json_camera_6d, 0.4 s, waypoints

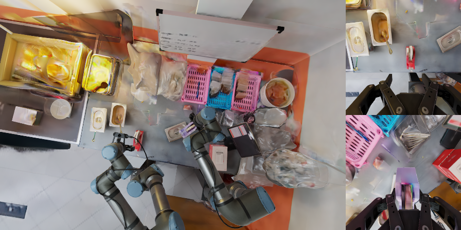R 150 70 1243, -12 26 96, 57 81 -15, 59. L -316 204 1188, 0 6 100, 99 16 -1, 87. Camera 1449, 0 -6 -100
{"right": {"position": [0.150, 0.070, 1.243], "rotation": [0.815, -0.526, 0.243, 0.568, 0.809, -0.153], "gripper": 0.059}, "left": {"position": [-0.316, 0.204, 1.188], "rotation": [0.163, -0.985, 0.054, 0.987, 0.162, -0.013], "gripper": 0.087}}

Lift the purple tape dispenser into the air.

{"right": {"position": [0.149, 0.070, 1.242], "rotation": [0.962, 0.270, 0.046, -0.247, 0.928, -0.279], "gripper": 0.019}, "left": {"position": [-0.316, 0.204, 1.188], "rotation": [0.162, -0.985, 0.055, 0.987, 0.162, -0.014], "gripper": 0.087}}
